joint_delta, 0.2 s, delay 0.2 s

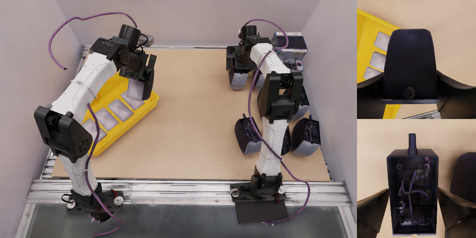R joints -1 129 113 -42 2 3, 534 -318 84, 51 -5 -86, -9 -100 0, 84. L joints -26 110 112 -59 -1 -2, 411 110 210, 49 -22 -84, -39 -92 1, 62. Camera -117 -5 842, 47 -2 -88, -6 -100 -1

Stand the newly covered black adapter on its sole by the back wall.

R500494500499501500499 L633442367849553547478
